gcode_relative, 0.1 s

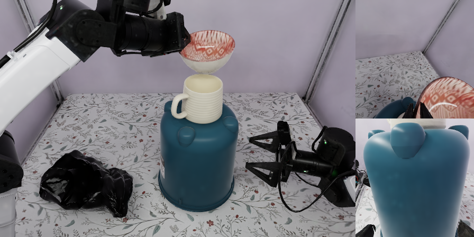R 254 -181 176, 30 95 -4, 95 -30 -2, 94. L 346 -1 447, 73 -59 -36, -47 -80 37, 8. Camera -172 4 651, 77 2 -64, 1 -100 -1

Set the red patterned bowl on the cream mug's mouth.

T2 G91 G1 X1.2 Y-1.4 Z-1.2 A-0.3 B0.1 C0.3 S0.0
